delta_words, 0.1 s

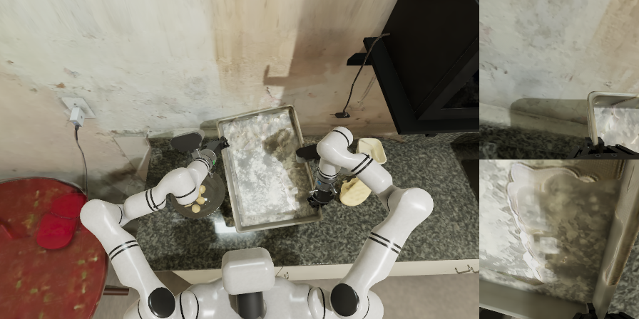R 258 911 329, 7 98 -17, 96 -2 28, 8. L -74 834 554, 22 55 81, 93 -36 0, 8. Camera 1071, -1 87 49, 100 1 0

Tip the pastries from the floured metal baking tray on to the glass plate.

R right 10 down 12 near 21 tipnear 6 cw 1 tipleft 2 close 8 L right 19 down 23 near 7 tipnear 5 cw 1 tipleft 1 close 8
